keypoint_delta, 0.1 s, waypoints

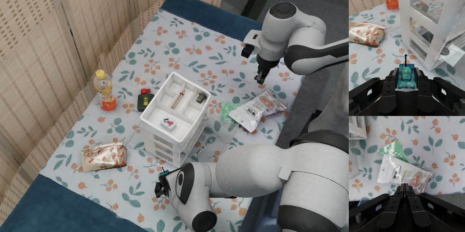R 300 1112 789, 0 100 0, 51 0 86, 1. L -26 1237 472, -31 70 64, 91 2 42, 28. Camera 1327, 0 87 50, 100 0 0

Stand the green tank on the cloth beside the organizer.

R492520448504499506499499498 L484538509469500486521502508
